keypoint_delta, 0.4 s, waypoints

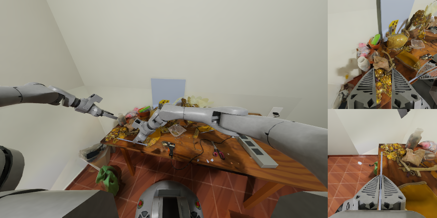R -232 555 476, -61 77 17, 26 0 97, 5. L -408 413 606, 43 74 51, 76 1 -65, 61. Base. Camera 623, -1 50 87, 100 1 0

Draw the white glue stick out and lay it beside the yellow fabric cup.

R488517501499498506496498495 L500499500504501497497500503 B500500500
